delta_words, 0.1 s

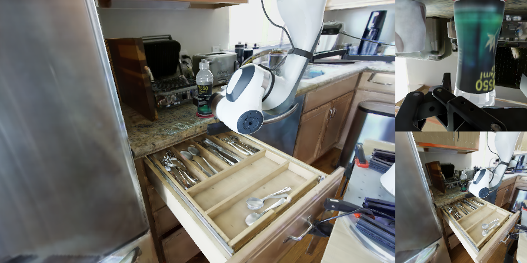R 33 236 764, -25 9 96, -97 0 -25, 86. Camera 340, -2 46 89, 100 4 0

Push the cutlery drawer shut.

R right 11 down 5 near 41 tipnear 2 tipright 1 close 24
